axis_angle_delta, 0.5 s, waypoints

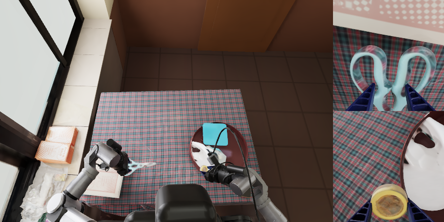R 307 -204 143, 41 46 -78, 54 -82 -20, 44. L 347 213 105, 2 -20 -98, 100 8 0, 40. Camera 52 28 1324, 47 -3 -88, -4 -100 1

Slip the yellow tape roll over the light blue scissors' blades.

right position: -0.9 6.2 -0.6; rotation: 0.82 -0.49 0.29 14.0; gripper: 0.0
left position: 1.3 -4.0 -1.2; rotation: -0.20 -0.01 -0.98 13.0; gripper: 0.0
